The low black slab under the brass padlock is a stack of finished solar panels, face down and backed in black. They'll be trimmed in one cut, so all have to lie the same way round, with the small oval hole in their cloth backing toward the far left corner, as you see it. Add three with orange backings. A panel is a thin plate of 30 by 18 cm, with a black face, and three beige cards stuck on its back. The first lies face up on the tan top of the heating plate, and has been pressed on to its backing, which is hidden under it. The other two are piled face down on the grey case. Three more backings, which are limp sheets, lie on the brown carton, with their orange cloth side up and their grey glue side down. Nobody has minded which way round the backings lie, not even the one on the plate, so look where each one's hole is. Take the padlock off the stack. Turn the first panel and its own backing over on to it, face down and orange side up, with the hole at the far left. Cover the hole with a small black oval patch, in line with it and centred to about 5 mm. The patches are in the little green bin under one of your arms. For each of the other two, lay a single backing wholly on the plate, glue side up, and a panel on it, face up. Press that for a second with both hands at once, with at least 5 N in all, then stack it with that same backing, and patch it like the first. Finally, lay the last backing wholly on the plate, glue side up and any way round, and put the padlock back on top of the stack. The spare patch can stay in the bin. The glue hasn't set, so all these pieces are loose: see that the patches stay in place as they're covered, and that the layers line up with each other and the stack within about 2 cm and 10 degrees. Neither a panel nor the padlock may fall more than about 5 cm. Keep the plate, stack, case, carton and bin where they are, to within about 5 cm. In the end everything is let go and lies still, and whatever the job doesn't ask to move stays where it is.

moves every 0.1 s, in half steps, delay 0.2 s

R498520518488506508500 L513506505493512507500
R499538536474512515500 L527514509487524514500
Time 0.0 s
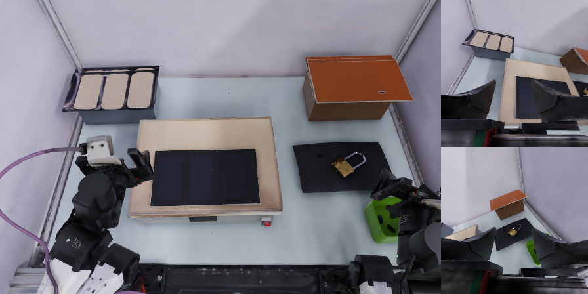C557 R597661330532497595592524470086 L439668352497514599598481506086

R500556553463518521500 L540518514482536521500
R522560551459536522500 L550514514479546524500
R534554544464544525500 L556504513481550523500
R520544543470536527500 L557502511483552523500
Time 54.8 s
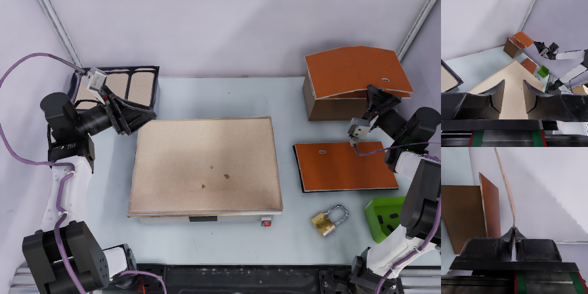C557 R596672404443501582499400501003 L454657377582503557552455428042

R413486436498464500497 L536500495466518487500
R413488436500464500497 L536498495468520487500
R436494454500472500497 L530496492476516489500
R436494452498472500497 L531496490476516489500
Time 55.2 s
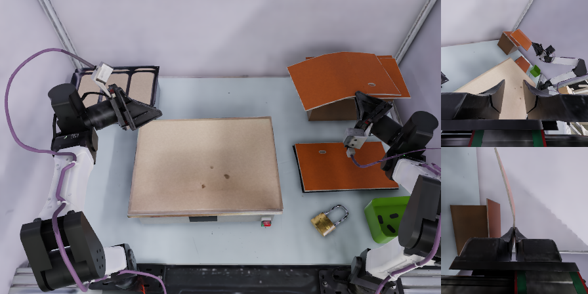C557 R584670395432501573499400501003 L458657378585507552546441433042

R435492450498472500497 L531496490474518489500
R422490439498468500497 L534492493472520488500
R437492450498472500497 L528494493478518489500
R439494451498472500497 L529496489478518489500
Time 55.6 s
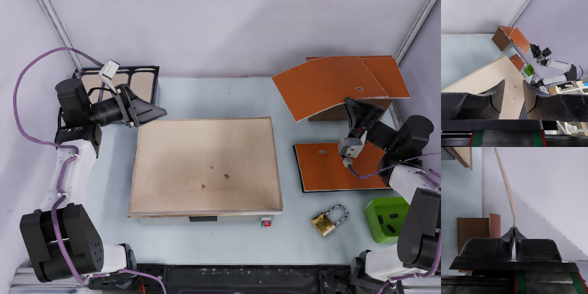C557 R575668388424501565499400500003 L461658378588509547540431439042

R437500450496472499497 L531494488476518489500
R426500440494468501497 L536490491472522486500
R440498453496474499497 L531490490480518490500
R440496451496474499497 L529492489478518489500
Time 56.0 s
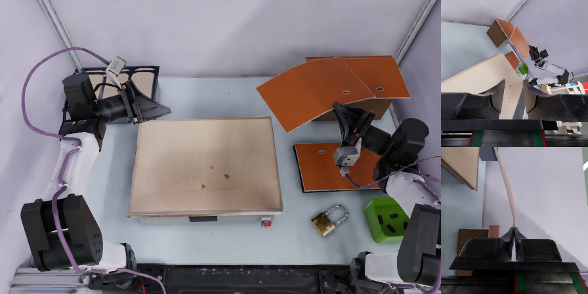C557 R565666381417501555499400500003 L464659379590510542534423446042

R439500451494474499497 L529492487476518487500
R428502441494470499497 L535488491472522486500
R442502452496474499497 L529490489478520487500
R444502452496474499497 L528488491480520488500
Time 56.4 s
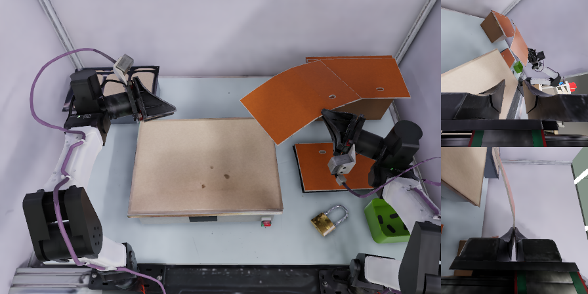C557 R556663374411501545499400500003 L467659379592511537528416455042

R442504452496474499497 L529488489478518487500
R430502443494470499497 L533486490474522487500
R442500452496476499497 L528486491482518488500
R446500452496476499497 L526484491482518488500
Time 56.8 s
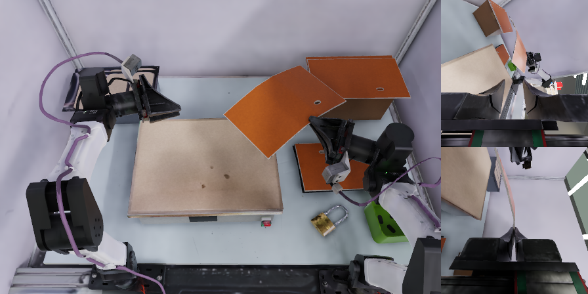C557 R547662367406501533498400499003 L471660380594511531522409465042

R444502452496476499497 L529486489480520488500
R437502449494474499497 L531486490478522485500
R448502457494478499497 L528488493484520489500
R458502465494482499497 L524486493484518487500
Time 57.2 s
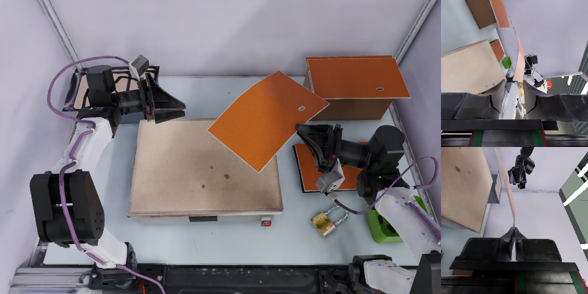C557 R539660361403501524499400498003 L473660380596510526518405474042

R467504473494486499497 L524482491488518487500
R466502475494486499497 L524480491488518487500
R468500475496486499497 L524488491488518489500
R475498483496490499497 L520492490489516492500
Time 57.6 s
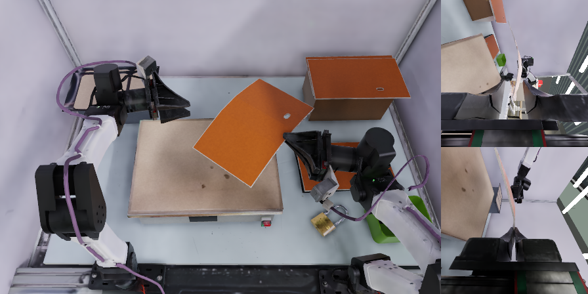C557 R531660354401501512499400499003 L477659381598508521511402484042

R484498491496494499497 L515494489493514493500
R486498491498494500497 L516494489491516492500
R487496493 L520496490489516492500
R485494493498494500497 L524502491484518491500
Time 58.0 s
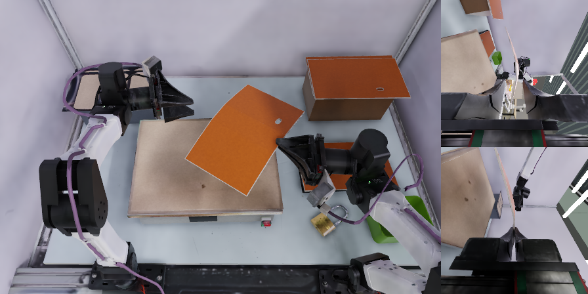C557 R527660351400502507498400500003 L479658381598506518508401490042

R483494493 L525504489482518490500
R485494493498494500497 L521502488486518491500
R490494498 L515500487491514494500
R496494501 L511498486497512495500
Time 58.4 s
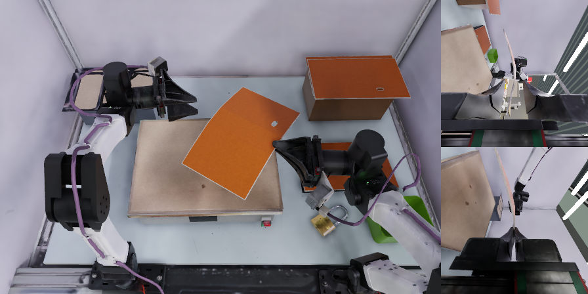C557 R525660349400502504498400500003 L481659382599503513503400499042

R497494504 L507498485500510498500
R497494504 L507502485502510498500
R497494504 L507504487502508500500
R497494504 L507504487502508500500
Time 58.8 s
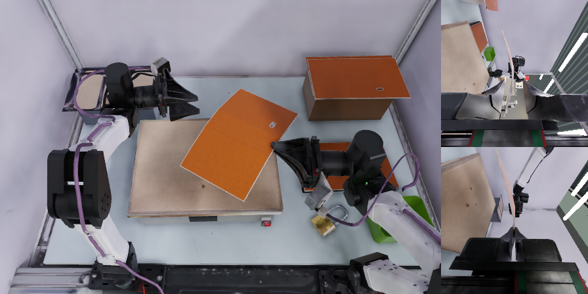C557 R525660348400502504498400501003 L482658382599502512502400500042

R497494504 L506506489500508500500
R497494504 L504506493
R497496504 L501506496
L500504500
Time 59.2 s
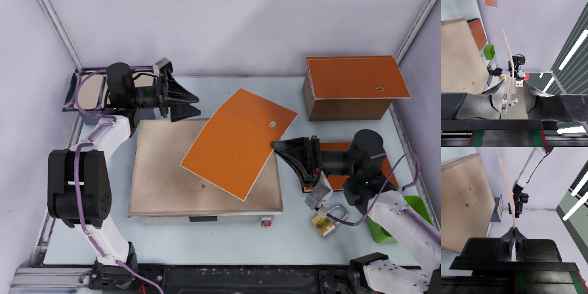C557 R525659349400501504499400500003 L483658380600502508502400500042

R500504502
hold
hold
hold
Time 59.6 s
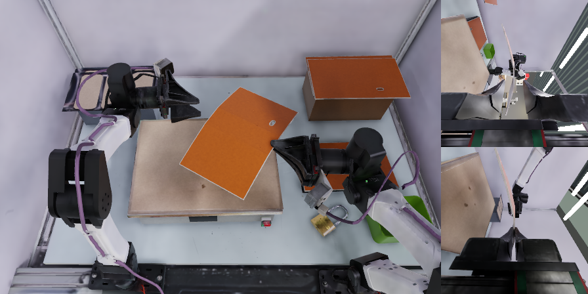C557 R525659349400502504498400501003 L483658380600502507502400499042

hold
hold
hold
hold
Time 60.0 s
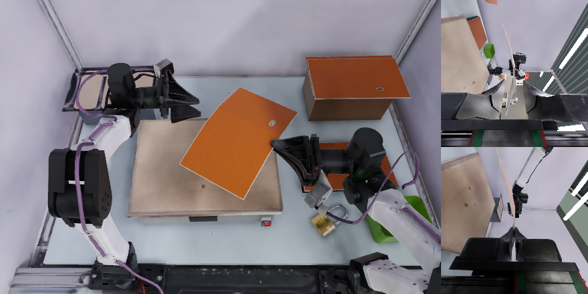C557 R525659349400502504498400501003 L483658380600502507502400500042

L518500491
L532500482
L541500478
L530494482
L523482486509492498500
L516476489511492498500
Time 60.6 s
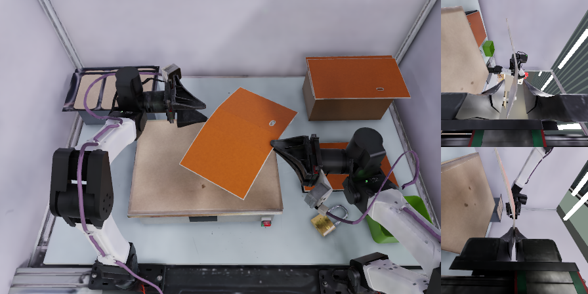C557 R525659349400502504498400501003 L488662377600503504502400504042

L519472486511492498500
L520466484513494498500
L516466483513494496500
L514468482511494496500
